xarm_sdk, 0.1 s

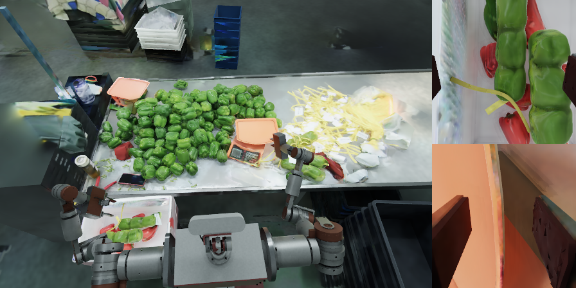R 709 -403 122, 73 15 -67, -66 -13 -74, 35. L 335 572 139, 1 -44 -90, -100 0 -1, 72. Camera -134 -2 1368, 57 -2 -82, -7 -100 -3
right.set_servo_cartesian([709.2, -403.2, 121.9, -132.0, 0.1, -78.5])
right.set_gripper_position(356)
left.set_servo_cartesian([335.0, 572.0, 138.6, -179.6, -26.0, -90.0])
left.set_gripper_position(730)

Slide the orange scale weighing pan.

right.set_servo_cartesian([710.9, -402.3, 120.5, -132.0, 0.0, -78.5])
right.set_gripper_position(279)
left.set_servo_cartesian([335.1, 572.1, 138.7, -179.6, -26.0, -90.0])
left.set_gripper_position(717)
